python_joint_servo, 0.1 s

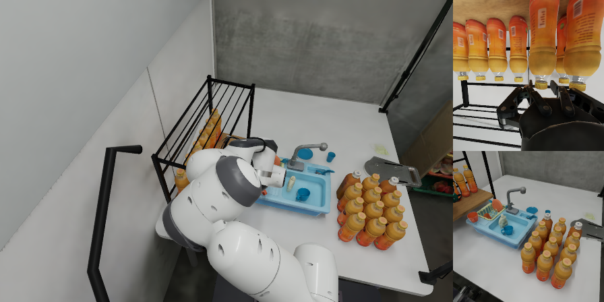R joints 82 46 -63 -138 137 87 -139, 506 354 306, 28 93 -22, -96 29 0, 51. Camera -149 173 1152, 65 9 -76, 13 -99 0
arm.servo_j([1.431, 0.797, -1.104, -2.413, 2.394, 1.526, -2.417])
arm.gripper.move(0.051)

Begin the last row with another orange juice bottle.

arm.servo_j([1.432, 0.800, -1.099, -2.404, 2.397, 1.534, -2.414])
arm.gripper.move(0.052)
